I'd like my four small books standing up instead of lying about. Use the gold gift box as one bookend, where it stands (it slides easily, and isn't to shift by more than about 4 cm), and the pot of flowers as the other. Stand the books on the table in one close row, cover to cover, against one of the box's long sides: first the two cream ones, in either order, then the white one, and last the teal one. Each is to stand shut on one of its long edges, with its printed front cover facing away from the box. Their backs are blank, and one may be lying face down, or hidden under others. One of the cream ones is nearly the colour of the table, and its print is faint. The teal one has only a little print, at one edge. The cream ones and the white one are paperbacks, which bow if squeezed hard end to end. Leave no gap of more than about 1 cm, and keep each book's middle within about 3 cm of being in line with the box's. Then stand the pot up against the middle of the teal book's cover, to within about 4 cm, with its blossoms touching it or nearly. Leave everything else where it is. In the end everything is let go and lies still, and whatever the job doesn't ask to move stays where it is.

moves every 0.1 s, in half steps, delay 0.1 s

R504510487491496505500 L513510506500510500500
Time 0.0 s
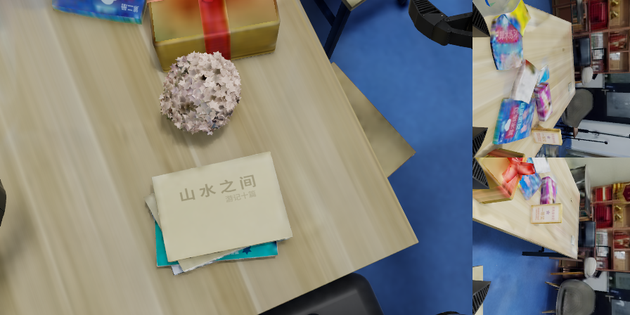C579 R561664348441529576579502561094e599689236 L407661284487527595599501513095e460691179

R509520473482490509500 L527522513500520500500
R518530458471486515500 L544542519498534499500
R525540445460482518500 L558554526498544499500
R528544443457480519500e553482510 L562562528498546499500e459484460
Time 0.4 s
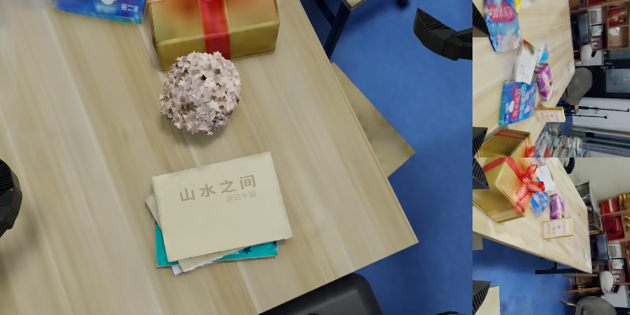C579 R562669340432536564572520566094e603688237 L414665287505526596600502494095e458690176

R530544443457480519500 L562562528497548496500e451480469
R531548442456482521500 L558564526496548498500
R529548441456482521500 L561560530498548499500
R538552441454482517500e601448480 L563556531498548499500
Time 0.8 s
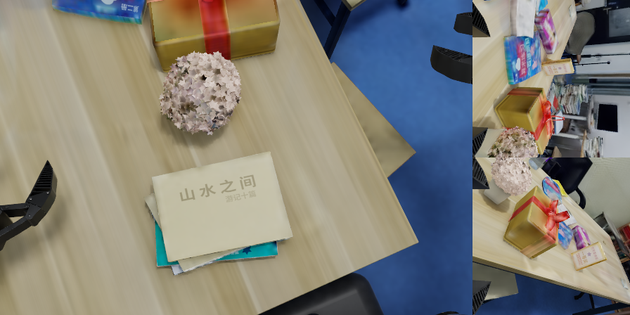C579 R565677328417539539555550567094e615684238 L428677293538526589592501460095e450686172

R537552438451480518500e588446485 L563554531498548499500
R535554442453482519500 L563554531500548500500
R528552438455480520500 L563554531501548498500
R525554434455478520500 L562558533499548497500
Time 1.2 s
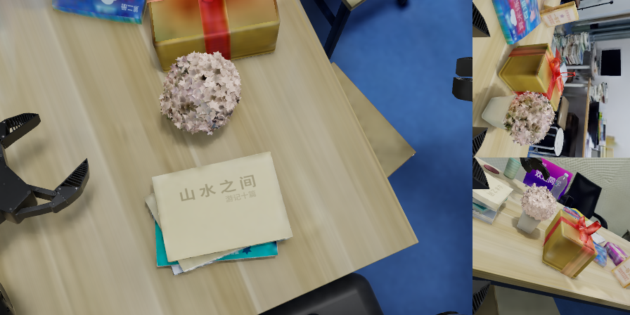C579 R571687315407535514537576553094e632673235 L441688298567526570572501431095e442684181

R523552435455478520500 L561562534498546499500
R524554434453478519500e558432517 L561568534500546500500
R524554434454478517500e550430529 L564574533500548500500
R528558434452478517500 L566566534498538499500
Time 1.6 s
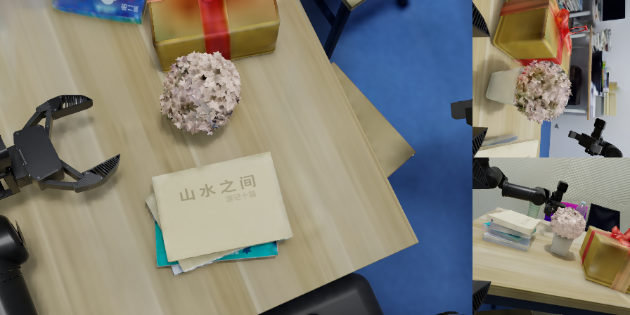C579 R575695302403520489516594531094e642663237 L454702303587526543544501410095e440680200

R524554432453478519500 L570550534498526499500
R521546448464482514500 L559534525498514499500e506478552
R514534462473488509500 L545520518498506499500e500486522
R507516481487494505500e501484525 L521514503
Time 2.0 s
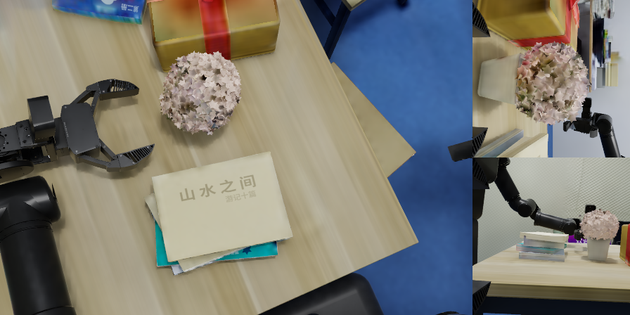C579 R579704290404502472501600504094e645656245 L467711309593525528529500404095e442675216

R503508495e506484516 L508502502
R504504502
hold
hold
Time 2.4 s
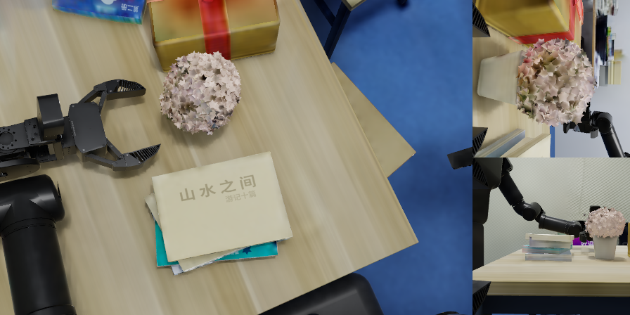C579 R580706288405500470500600500094e645654247 L469712309593526527528499404095e442675217

hold
L517506506
L534514512502502501500
L547518514500506500500
L544518515
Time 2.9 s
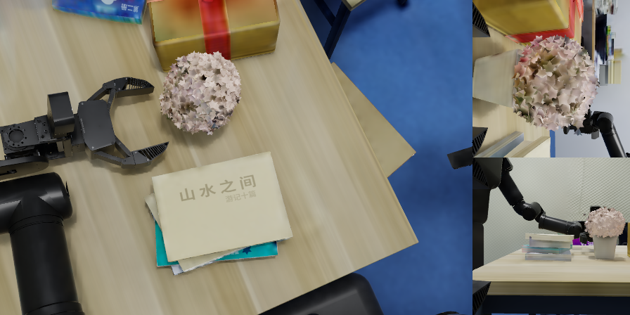C579 R580706289405500470500600500094e645654248 L473714311593526526527500404095e444675219

L541518516e510488525
L540520513500504500500e509486527
L522516504499504502463
L510504503499502502463
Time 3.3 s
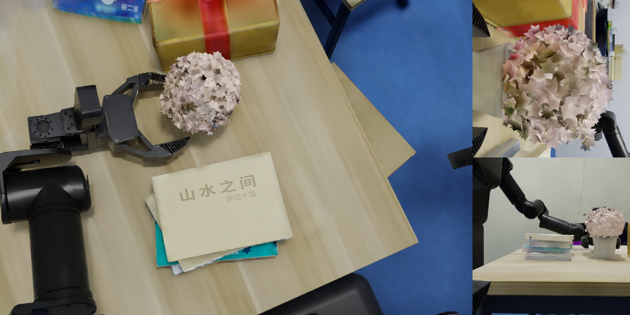C579 R580706289405500470500600500094e645654248 L481717314594525524525500403093e447673223

L500500500500500500467
L500500500500500500481
L498502499500500500489
L498502499500500500489
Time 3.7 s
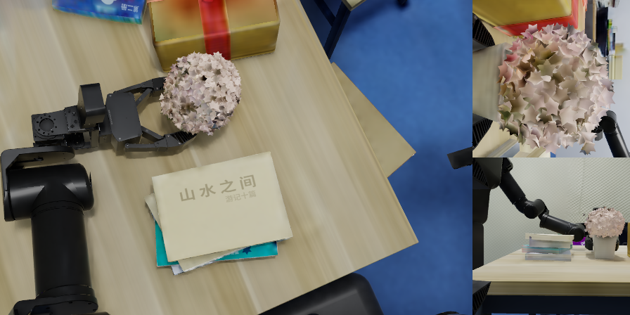C579 R580706289405500470500600500094e645654248 L482717314594525524525500403069e447673224

L500502500500500500489
hold
hold
hold
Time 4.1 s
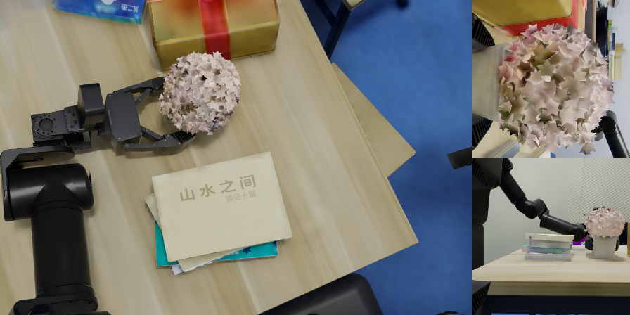C579 R580706289405500470500600500094e645654248 L482717314594525524525500403069e447673224

hold
L496488498
L493476496
L470476490502484501490
L450484484503468499490
L437494469501462498490
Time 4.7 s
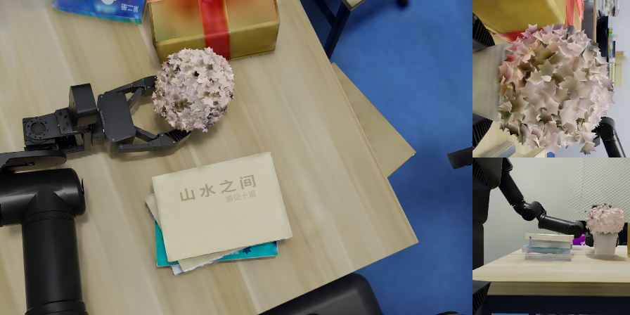C579 R580706289405500470500600500094e645654248 L477714314591526532533500406069e443676215

L439494470501460498490
L434494475502458501490
L435496477503456499490
L435496482501454498490
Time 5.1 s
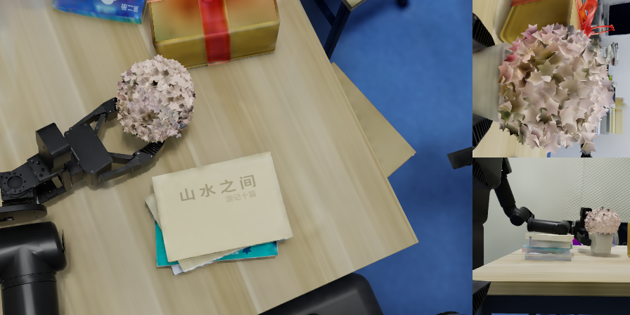C579 R580706289405500470500600500094e645654248 L463714309577527558560500420069e439681193

L436498484501454498490
L446498487503462499490
L454504489501468498490
L471508495501482498490
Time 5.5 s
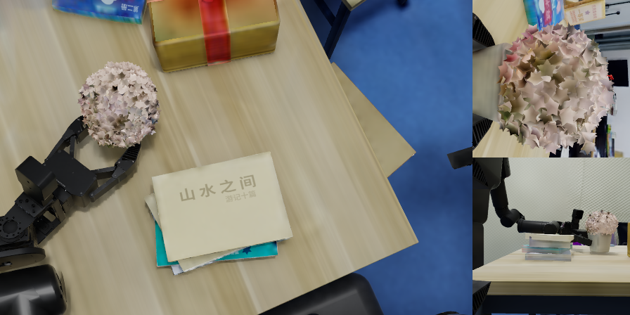C579 R580706289405500470500600500094e645654248 L450715307556527579582500442069e441683179

L487510498
L495504502
L496500503
hold
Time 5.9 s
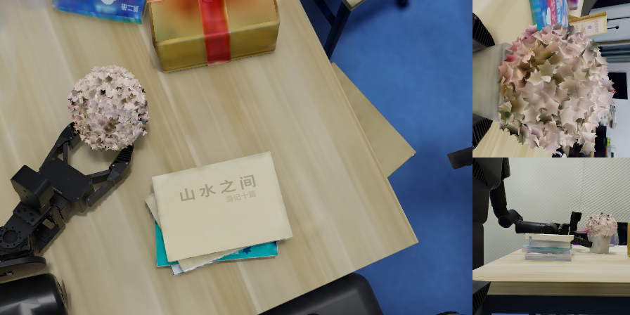C579 R580706289405500470500600500094e645654248 L447717307552526582584500446069e442683176

hold
hold
L500500500500500500514
L500500500500500500505
hold
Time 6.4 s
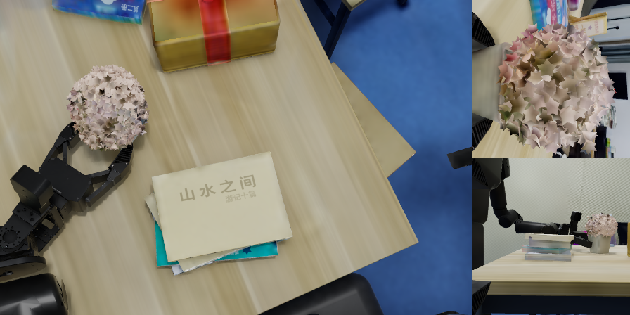C579 R580706289405500470500600500094e645654248 L447717307552526582584500446072e442683177

hold
hold
hold
L500498500500502500516
L500498500500502500516
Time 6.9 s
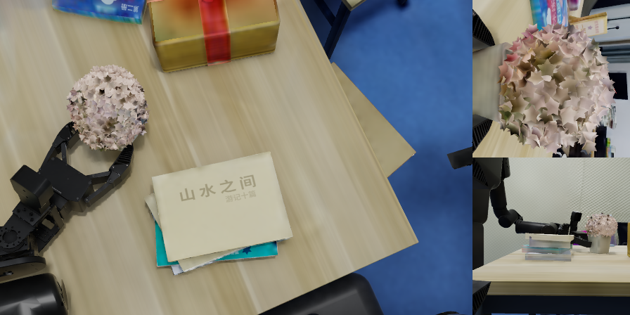C579 R580706289405500470500600500094e645654248 L447717307552526581584500446075e442683177

L499498502500500500513
L500500500500500500506
hold
hold
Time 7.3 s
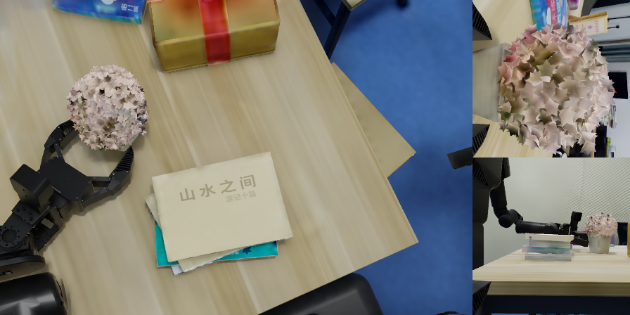C579 R580706289405500470500600500094e645654248 L447717307552526581584500446090e442683177

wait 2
L491494487
L483490472
L470488447499502502500
L466486432496504503500
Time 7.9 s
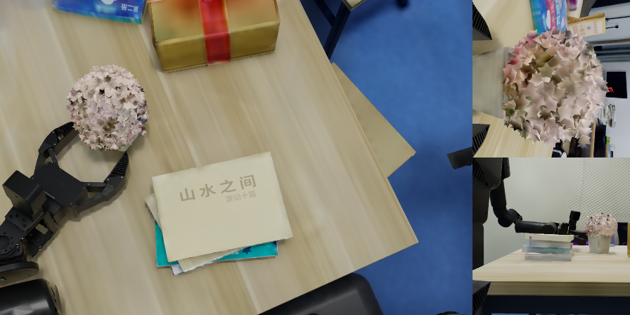C579 R580706289405500470500600500094e645654248 L445716303553526581584500445090e440682174

L483492425489520508500
L509498422484536514500
L524502425484542519490
L532510425482546518490
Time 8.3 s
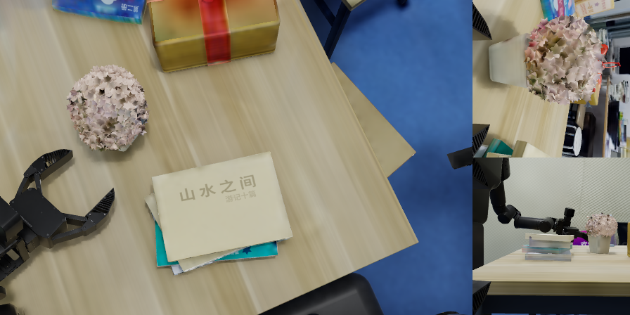C579 R580706289405500470500600500094e645654248 L443714288564536568573501431090e433676167

L541518426487550514486
L542518432492552512490
L546528433496550509488
L550528435499552506492
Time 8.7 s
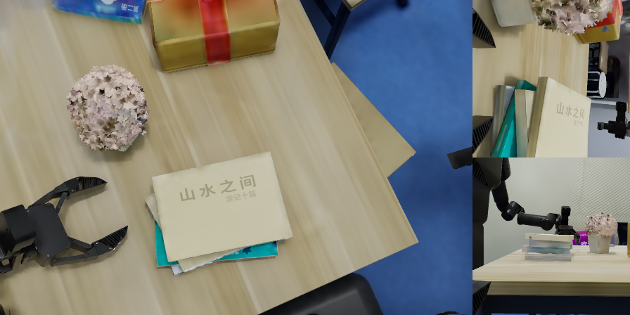C579 R580706289405500470500600500094e645654248 L452717272580547538543500410076e426670168

L541526449498542504492
L530518466498530504495
L514510485499514502500
L505504498
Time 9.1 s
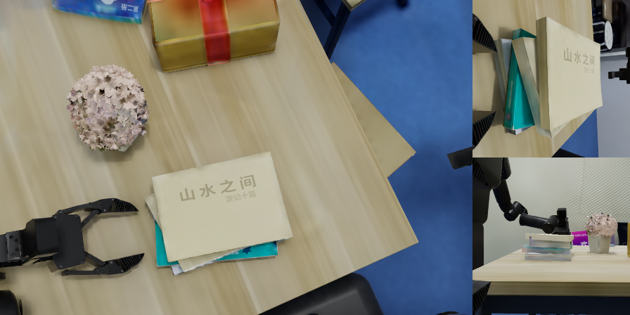C579 R580706289405500470500600500094e645654248 L460721262586550515517500401067e426671173

hold
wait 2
L516504503500504500500
L529506505500506500500
L535504506
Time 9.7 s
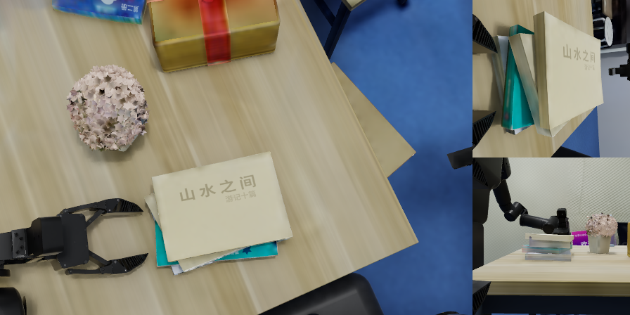C579 R580706289405500470500600500094e645654248 L462722262586550513515500401067e426672174

Re506484510 L533502505500504500500
Re507480512 L533500505
R504504497 L540502504
L550502502
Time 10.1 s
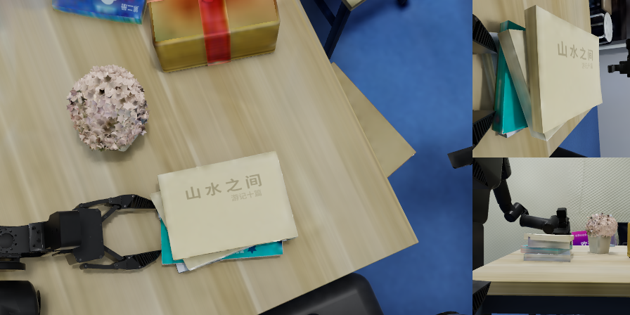C579 R580706289405500470500600500094e646652249 L467722264586550511513500401067e428673175

L560504500e506504492
L574504498
L580506497
Re505482512 L583506498
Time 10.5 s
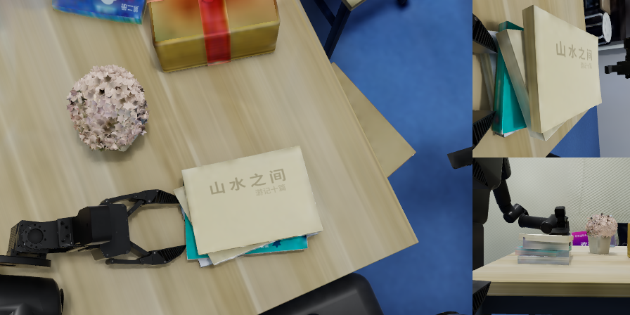C579 R580705289405500470500600500094e646652249 L478722266586550512513501401067e429674174

Re505480512 L586506497
L584504497
L583504498
L583504498
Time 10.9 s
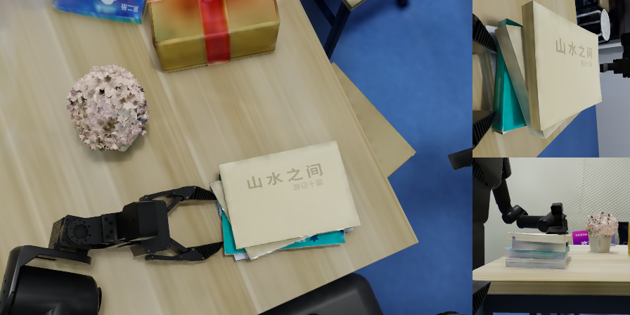C579 R580706288405500470500600500094e647650250 L493722267586550512513501401067e433678175

L583504498
L579502498
L576502499
Re504486511 L563502499e533520505
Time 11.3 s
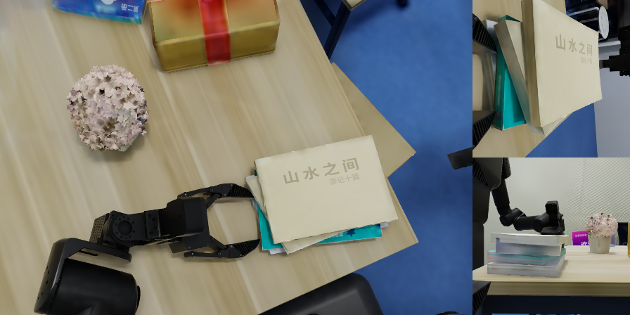C579 R580706288405500470500600500094e647650251 L508722268586550511513500401068e438681177

Re504484511 L554502500e530518506
R498504490499498497489 L505498494
R494504484500498500489 L461496488
R494504479499498502479 L454470498502494496500
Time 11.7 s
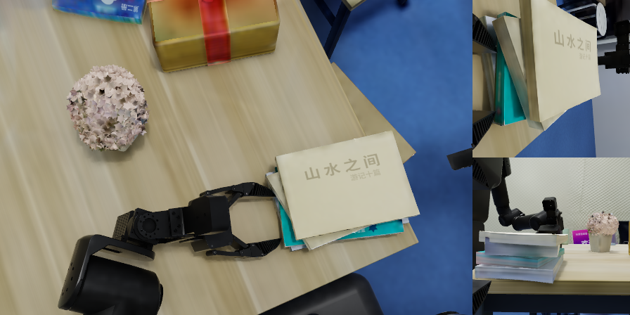C579 R580706288405501469501600500091e647648251 L513722268586549510512500401067e442683177

R494506479500500500483 L472446506502488492500
R493506479500500500478 L492428507501488489500
R493504479499498502484 L493424510501488489500
R495500488499498502490 L497452505504492493500
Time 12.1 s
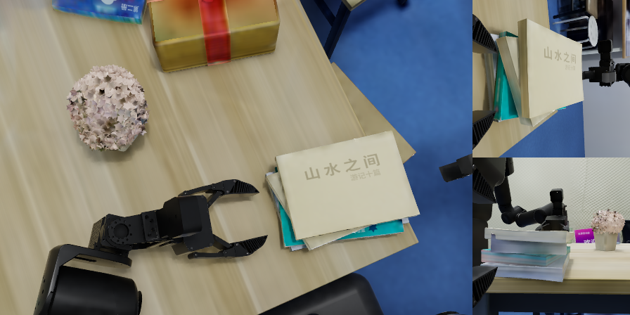C579 R579707283405501469501600500067e648648249 L508711269588544517519499402067e439681174

R498500495 L497486501
hold
hold
hold
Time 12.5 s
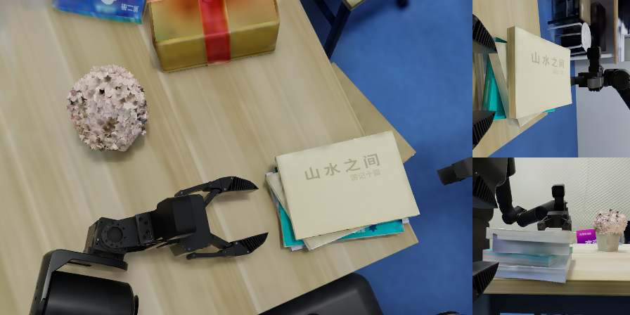C579 R579708283405500468500600500061e648648249 L508707270589542519521500402067e439681173

L524502519496498500500
L549502535492496498500
L560498536
L553500528496500498500
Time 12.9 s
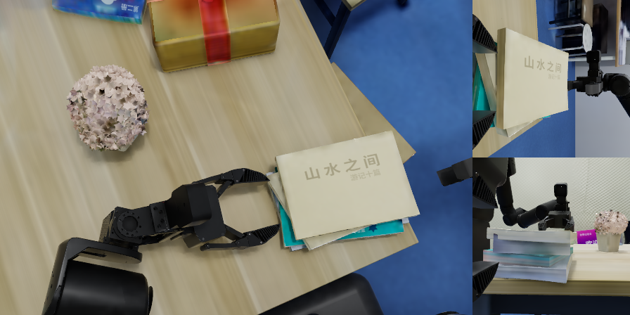C579 R579708282405500468500600500061e648647249 L514707274589542520523497403067e442683177

L548500519498502499500
L545498513
R486502511 L545502509499504502500
R473502523498502499500 L546502507
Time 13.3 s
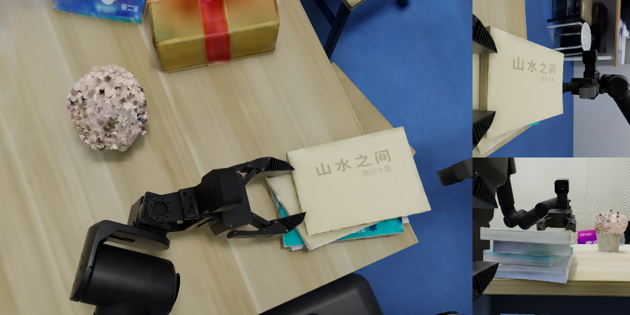C579 R578708283405500468500600500061e648648250 L524707277589542518522496403067e446686183

R467502526496502500493 L511500501
R467502526496502500493 L474498494
R465504525496500500491 L453498492
R467504526496500500494 L455498491
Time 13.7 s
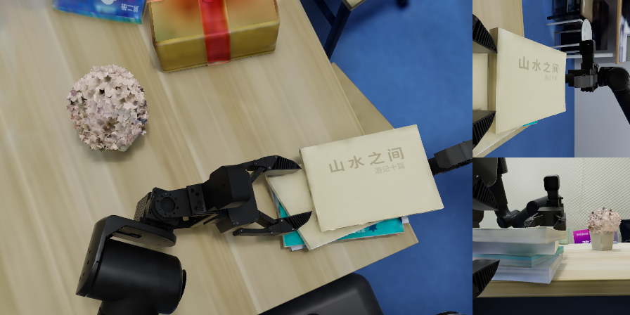C579 R572708287405500469501600497055e645652252 L524707277589542517521496402067e447686184

R479502516 L473500496
R493500505 L490500497
hold
hold
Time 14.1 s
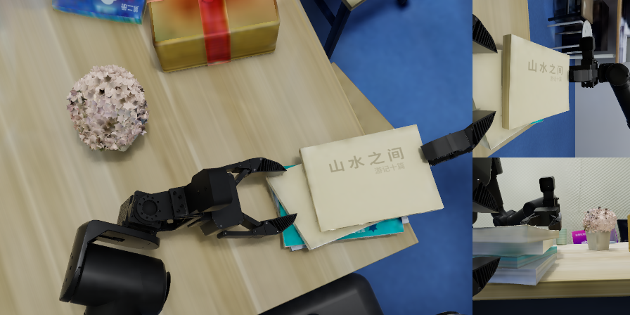C579 R569708290405499469501600496051e642655254 L519706276589543517521496402067e444685181

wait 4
R488502501500500500489 L489504472500476500500
R478502500500498500489 L476508444500454500500
R470496501502498501482 L483526440498458499500
R471496499502498501487 L489538463498468499500
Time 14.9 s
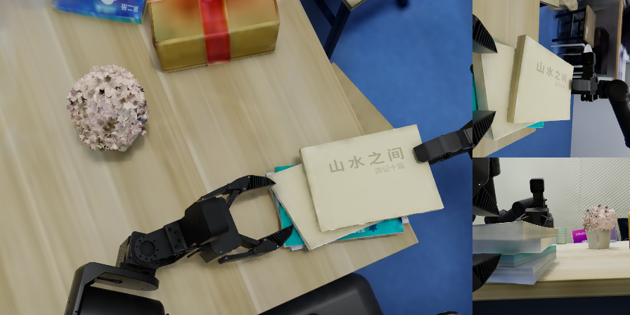C579 R566709290405500469501600495041e641656254 L516708271583542535540497409067e445684167

R484496501501498503461 L494528484498482499500
R494496504499498502466 L500510491
R499500502500500500477
R498502499500500500486
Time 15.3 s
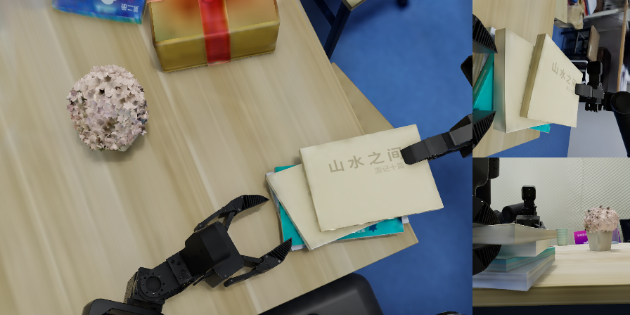C579 R563708290405499468501600495015e640658255 L515712267579542543550495413067e449682156

R500502500500500500486
R500502500500500500486
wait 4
R498480504513500502490
R496458507522500504490
R489434517537500507490
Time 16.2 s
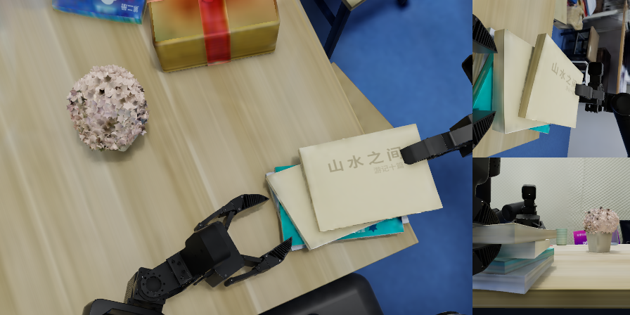C579 R563707290405500468500600501015e641656254 L515712267579542544550496414067e449682156

R481420526546498511490
R472428535550498511490
R465442539550498511490
R461448539549498513490
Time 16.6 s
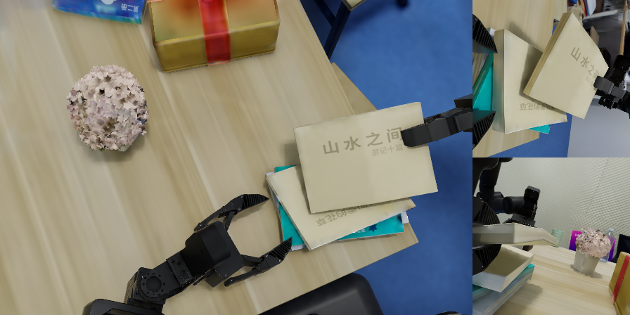C579 R559695297405506468495594533015e645652252 L515712267579542544550496414067e449682156

R457448542549498513490
R457448543549500513490
R457450543551500514490e481528502
R454462544551498514490e471536508
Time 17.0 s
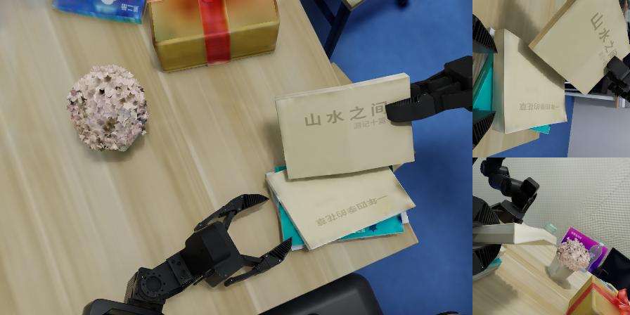C579 R551688305405511471489576564016e643654252 L515712267579542544550496414067e449682156

R449466546551498514490
R442482550549498513490
R439496552548498510490
R432508553548498512490
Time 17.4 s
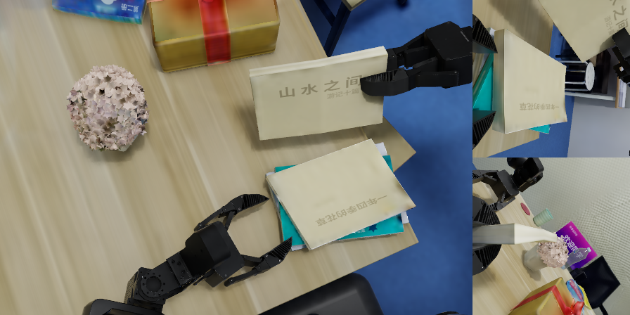C579 R540685316404514475484546587016e636662255 L515712267579542544550496414067e449682156

R428514556549498513490
R432526556543498512490
R438528559539498510490
R451538563530498508490
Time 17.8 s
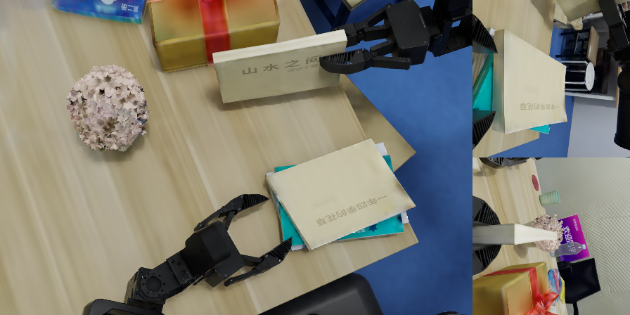C579 R527691327403516479481513597016e622671261 L515712267579542544550496414067e449682156

R462544564519498507490
R469540554509500504490
R470530539
R480520523
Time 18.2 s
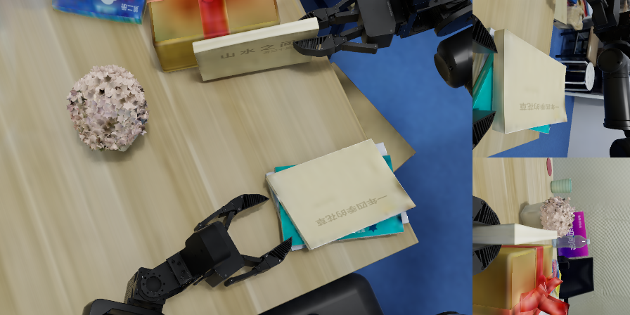C579 R519700338403515480480500598016e606674270 L515712267579542544550496414067e449682156

R487518514
R496506507
hold
hold
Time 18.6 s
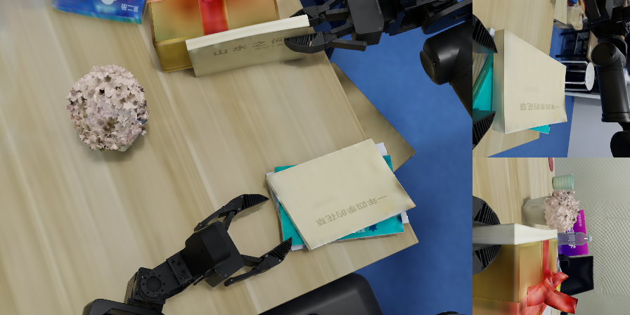C579 R517704340403515480480500598016e600673273 L515712267579542544550496414067e449682157

hold
R502496501500500500514 L510504512
R502494501500500500511 L520506523
R524494505500500500509 L527504522500506500500
R548498510 L530502517500510500500
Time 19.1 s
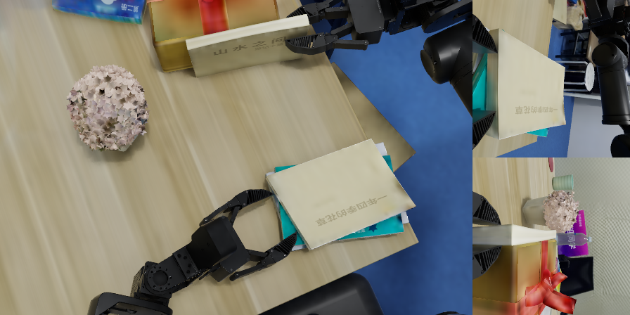C579 R517703340403515480480500598023e600673273 L518712270579542544550496413067e450683159

R562502515 L531500513500514500500
R559502516 L535502510500514500500
R535498510500502500490 L535502510500514500500
R512496508500502500490 L536502509500514500500
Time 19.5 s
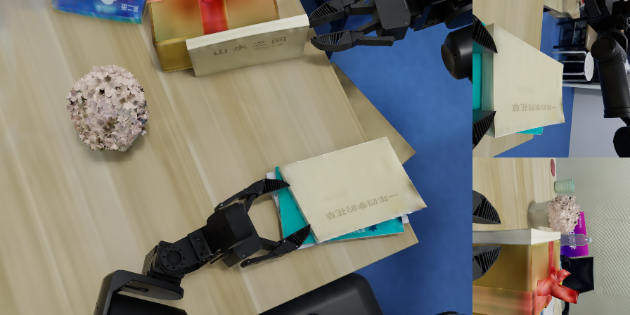C579 R528703342403515480480500598024e603672274 L524712273583542537542496410067e451686167

R499498502500502500484 L533502510500514500500
R499500502500502500488 L534502508498516499500
R478500496500500500493 L504502500500510500500
R453500491 L475502492
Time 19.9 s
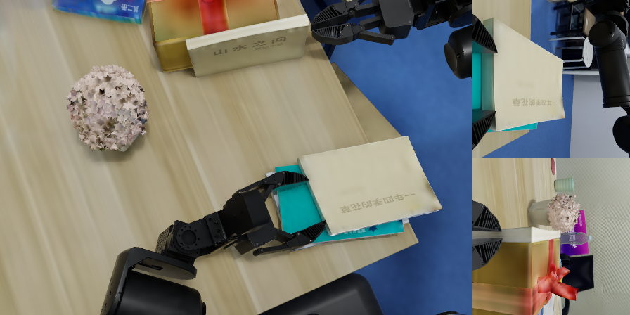C579 R528703343403515481481500598006e603672274 L530712274586542529534496406067e451687174

R436500484 L457502488
R435502482 L458498486
R461502488 L475498492
R484502492 L491500496
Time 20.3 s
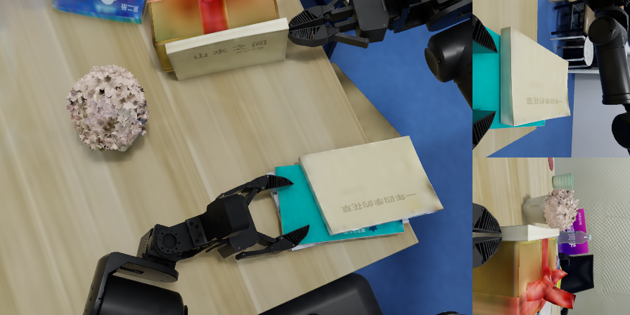C579 R518702341403515481480500598004e601673273 L523712272586542529533496406067e448686172

hold
hold
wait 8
R519498498496500500500 L479500501500510500500
R539496497494500499500 L459500502502518501500
